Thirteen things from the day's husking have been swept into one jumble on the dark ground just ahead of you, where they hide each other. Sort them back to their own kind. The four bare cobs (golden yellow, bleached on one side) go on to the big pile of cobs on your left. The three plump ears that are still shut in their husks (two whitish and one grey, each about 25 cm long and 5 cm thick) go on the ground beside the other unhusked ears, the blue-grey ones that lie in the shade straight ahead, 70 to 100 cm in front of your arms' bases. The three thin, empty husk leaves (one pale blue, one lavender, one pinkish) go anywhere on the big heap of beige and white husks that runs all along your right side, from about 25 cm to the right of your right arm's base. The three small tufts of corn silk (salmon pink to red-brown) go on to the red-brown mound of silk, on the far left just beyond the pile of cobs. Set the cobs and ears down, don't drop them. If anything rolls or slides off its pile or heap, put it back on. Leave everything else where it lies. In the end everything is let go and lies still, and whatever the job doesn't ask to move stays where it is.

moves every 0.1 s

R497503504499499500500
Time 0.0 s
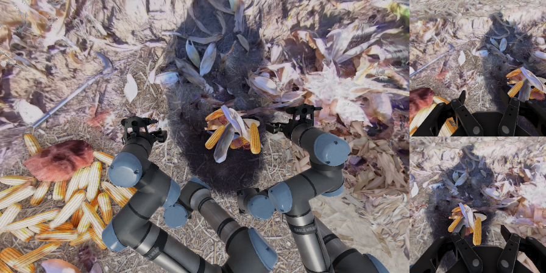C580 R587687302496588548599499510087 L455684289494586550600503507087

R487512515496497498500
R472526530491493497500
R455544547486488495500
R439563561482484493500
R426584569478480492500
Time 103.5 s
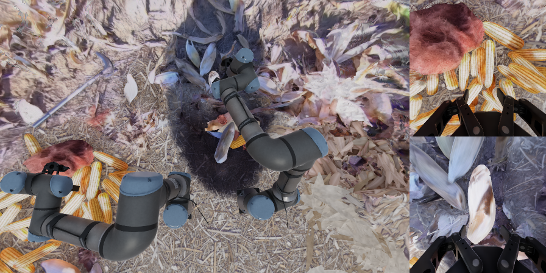C580 R538768371477597489597524508087 L345749226499599483600500491073

R506475497
R506475497
R506475497
R506475497
R505475497
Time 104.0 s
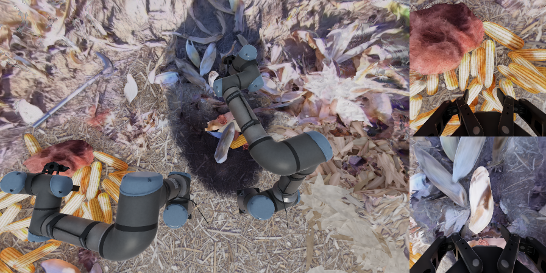C580 R540761370477597489597524508087 L345749226499599483600500491073

R505475497
R504480498
R504480497
R505480497
R505478497
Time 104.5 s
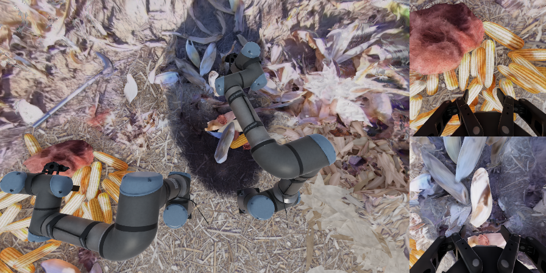C580 R541754368477597489597524508087 L345749226499599483600500491073

R506477497
R506476497
R504481498
R503486499
R502492500
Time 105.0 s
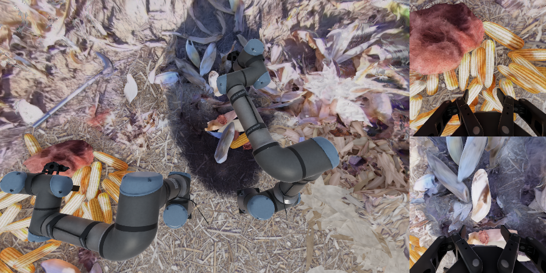C580 R542749367477597489597524508087 L345749226499599483600500491073

R501495500
R500497500
hold
hold
hold
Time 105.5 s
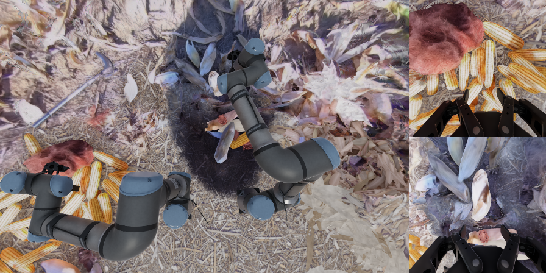C580 R543747367477597490597524508087 L345749226499599483600500491073

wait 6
R497501495499501499500
R490498482499502498500
R480494463499504495500
R471489438500507492500
R464487413500509490500
R463489390501512488500
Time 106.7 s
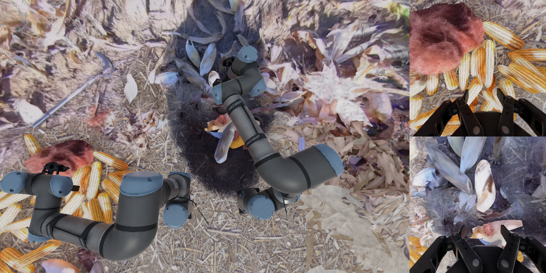C580 R536746354482598490598519503087 L345749226499599483600500491073

R467493372502514486500
R478497397502511489500
R487503390504512489500
R498511386506513489500
R508519378508515489500
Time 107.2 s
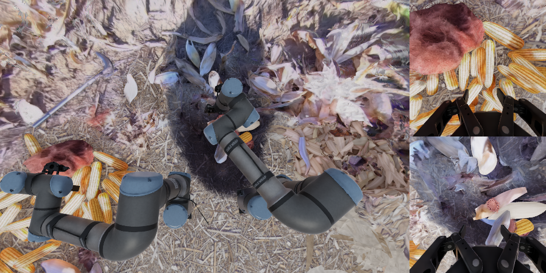C580 R529745319493600494599507490087 L345749226499599483600500491073

R519528377510516490500
R528536384511516491500
R535541399511516493500
R536542417511514495500
R534539436509512497500
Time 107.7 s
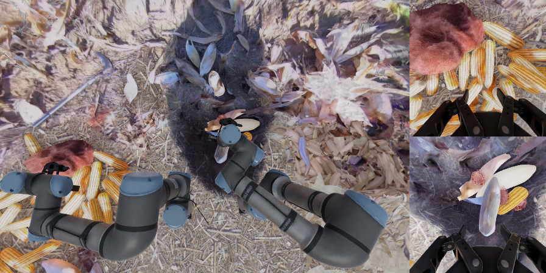C580 R536755286502600505597500475087 L345749226499599483600500491073

R527531456507509498500
R518521473505505499500
R511512485503503500500
R506506493
R503502497
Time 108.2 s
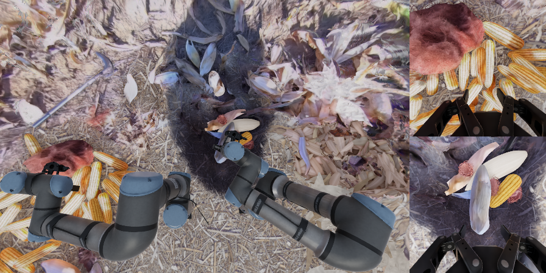C580 R542762277503599510595500469087 L345749226499599483600500491073

hold
hold
hold
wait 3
R499506501
R498512502
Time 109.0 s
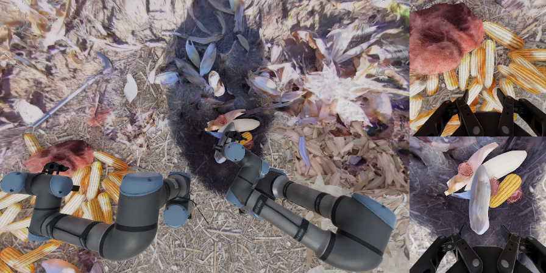C580 R542762277503599510595500469087 L345749226499599483600500491073

R497518503500499500500
R497522504
R498523504
R498524504500498499500
R498519503
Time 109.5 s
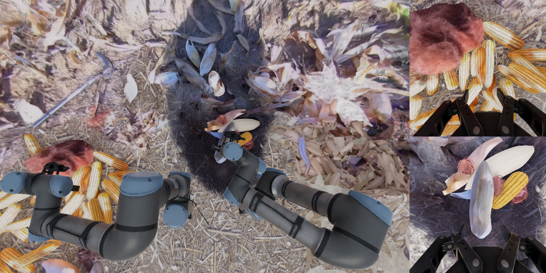C580 R541768278503599510595500470087 L345749226499599483600500491073

R499520502
R500520502
R501522502
R501524502
R501525502
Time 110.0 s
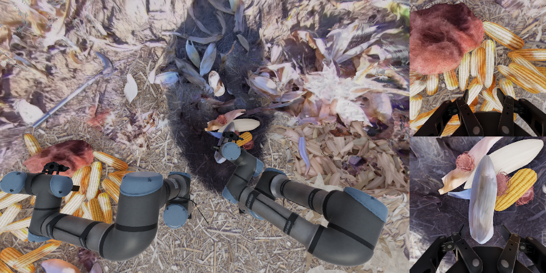C580 R541774279503599510596500471087 L345749226499599483600500491073

R501525502
R501522502
R501519502
R501516502
R501515501
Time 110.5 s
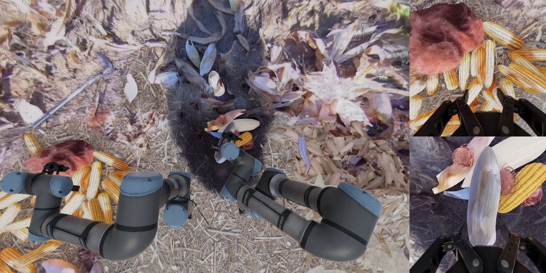C580 R541780280503599510596500471087 L345749226499599483600500491073

R501509501
R501504500
R501499500500500500490
R501497499500500500490
R501495499500500500480
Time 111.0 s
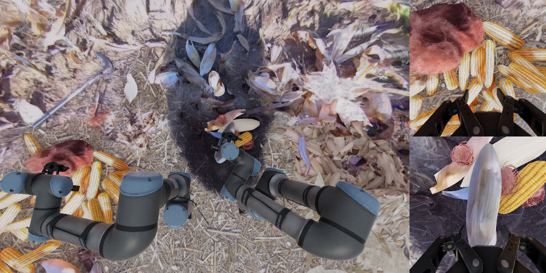C580 R541781280503599510596500471083 L345749226499599483600500491073

R500495499500500500480
R500495500500500500479
R499495500500500500480
R500496500499500500460
R499497500500500500460
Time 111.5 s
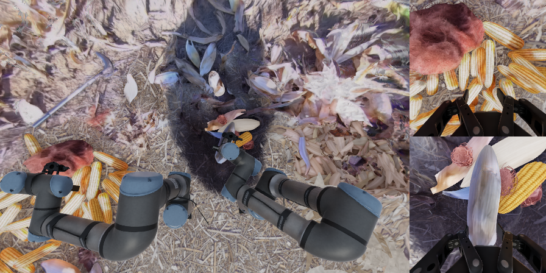C580 R541780279504599510596499471070 L345749226499599483600500491073

R499498500500500500460
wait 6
R498494501
R497488500
R496483500
R495479500
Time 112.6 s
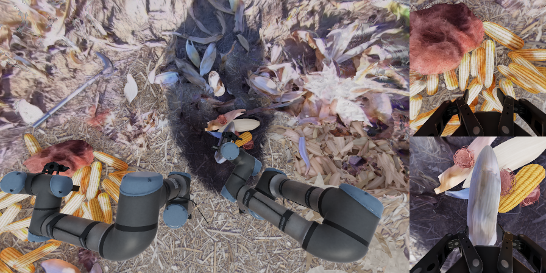C580 R540777279504599510596500471070 L345749226499599483600500491073

R495478500
R495477500
R495477500
R498477501
R501477502
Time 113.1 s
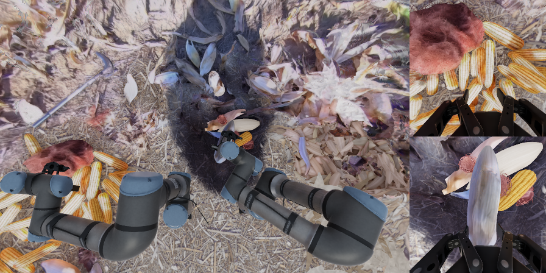C580 R539771279504599510596500471070 L345749226499599483600500491073

R504477502
R507477503
R508477503
R507482503
R507482503
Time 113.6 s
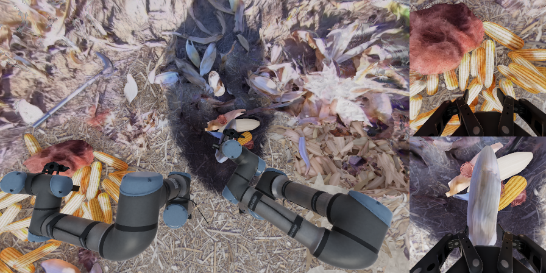C580 R540764280504599510596500471070 L345749226499599483600500491073

R507482503
R507480503
R508479503
R508478503
R507483503
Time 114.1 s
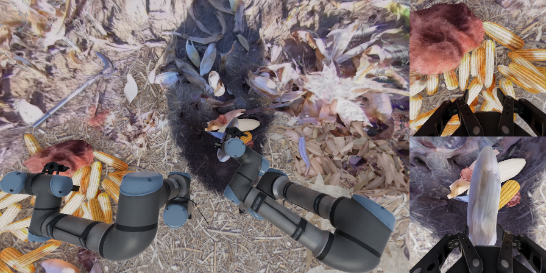C580 R542758281504599510596500471070 L345749226499599483600500491073

R507482503
R507482503
R507480503
R508478503
R508477503
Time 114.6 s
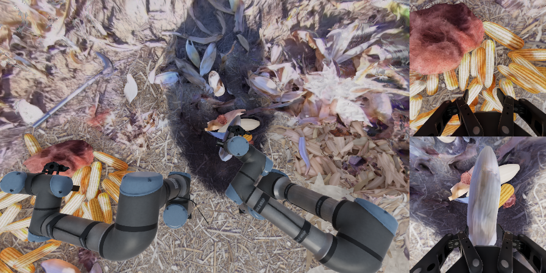C580 R544752282504599510596500471070 L345749226499599483600500491073

R507482502
R505488501
R503493501
R502497500
hold
